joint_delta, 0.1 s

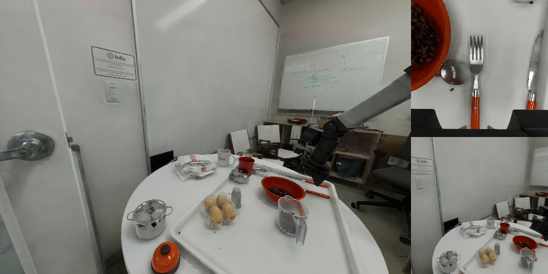R joints -28 132 86 -32 -9 -37, 375 -201 66, 26 5 -97, 17 -99 0, 29. Camera 411 535 400, 62 -74 -25, -76 -64 2

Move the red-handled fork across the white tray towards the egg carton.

R503510500512501504499
